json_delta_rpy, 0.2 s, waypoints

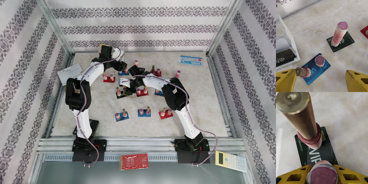R 362 103 34, 0 64 -77, 100 -1 -1, 24. L 517 128 147, 57 -45 -69, -60 -80 2, 59. Camera -174 0 957, 50 1 -87, 0 -100 -2

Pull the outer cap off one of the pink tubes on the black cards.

{"right": {"position": {"x": 0.1, "y": -0.2, "z": -0.9}, "rotation": {"roll": -0.2, "pitch": -0.3, "yaw": 0.3}, "grip": 0.00}, "left": {"position": {"x": 12.5, "y": 0.7, "z": 16.5}, "rotation": {"roll": -0.9, "pitch": -3.0, "yaw": 1.9}}}
